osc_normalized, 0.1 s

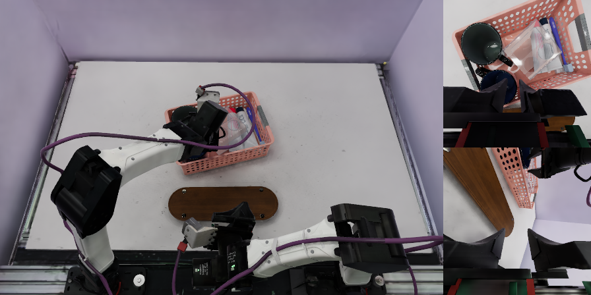R 144 -36 114, 92 10 -37, 38 -26 89, 56. L 374 54 102, 69 -6 -72, -9 -100 -1, 28. Camera -167 0 952, 52 1 -86, 0 -100 -1

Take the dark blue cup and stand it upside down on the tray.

[0.000, 0.000, 0.000, 0.000, 0.000, 0.000, -0.30, -0.001, 0.001, -0.014, 0.000, 0.000, 0.000, 0.35]
